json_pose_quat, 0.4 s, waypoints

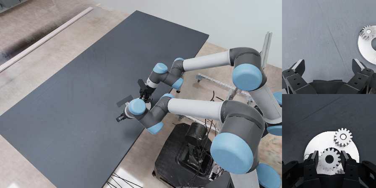R 747 121 73, 22 37 -90, 84 -54 -1, 40. L 747 301 132, 42 -15 -90, -35 -94 0, 85. Camera 368 709 1081, 33 -50 -80, -84 -55 0
{"right": {"position": [0.747, 0.121, 0.073], "rotation": [0.113, -0.856, -0.467, -0.193], "gripper": 0.040}, "left": {"position": [0.747, 0.301, 0.132], "rotation": [0.038, 0.958, -0.172, 0.225], "gripper": 0.085}}

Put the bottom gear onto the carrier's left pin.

{"right": {"position": [0.731, 0.135, 0.087], "rotation": [0.109, -0.855, -0.467, -0.200], "gripper": 0.000}, "left": {"position": [0.746, 0.302, 0.132], "rotation": [0.038, 0.958, -0.174, 0.224]}}
